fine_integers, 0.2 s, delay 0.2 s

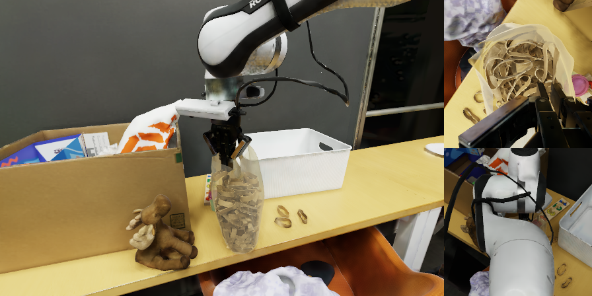R 770 155 196, 0 0 -100, 97 26 0, 11. Camera 368 470 427, 75 -56 -34, -61 -79 -4
76966,15504,19562,-19068,-24941,-18,1149

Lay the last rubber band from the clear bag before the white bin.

75823,14638,27894,-19324,-25228,-836,10
